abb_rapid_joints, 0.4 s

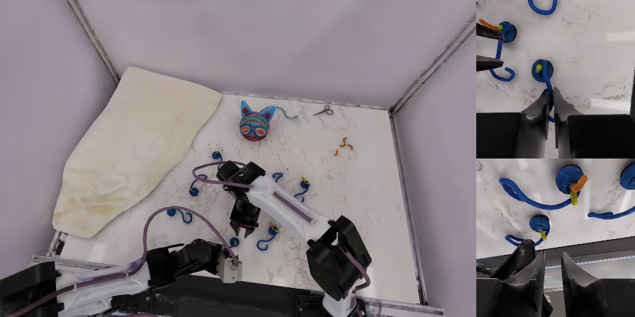R joints 44 114 90 -74 -6 59, 196 -41 80, -18 -2 -98, -24 -97 6, 19. L joints -65 79 25 15 3 33, 146 8 39, 27 -73 -63, -92 -1 -38, 5. Camera 54 -30 864, 44 2 -90, 6 -100 1
T_ROB_R: MoveAbsJ [44.0,114.1,89.9,-74.1,-5.8,59.3], vmax, fine, tool0;
T_ROB_R: g_MoveTo 18.8;
T_ROB_L: MoveAbsJ [-65.5,79.1,24.5,15.5,3.1,33.2], vmax, fine, tool0;
T_ROB_L: g_MoveTo 4.7;

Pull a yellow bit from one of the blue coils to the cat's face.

T_ROB_R: MoveAbsJ [45.8,113.4,86.4,-70.0,-7.0,62.9], vmax, fine, tool0;
T_ROB_R: g_MoveTo 19.4;
T_ROB_L: g_MoveTo 0.0;
